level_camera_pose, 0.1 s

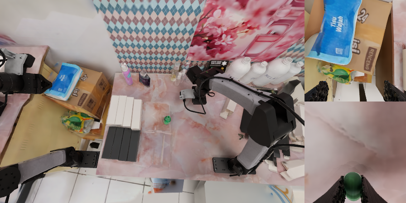R 244 676 273, 12 99 -1, 5 0 100, 18. L -434 412 240, 2 89 46, 100 0 -5, 59. Camera 712, -2 93 37, 100 2 0
R561669318512599499505500600018 L391603310502589546600500495059

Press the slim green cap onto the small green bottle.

R554664315488599503524500597000 L392603310502589546600500495060
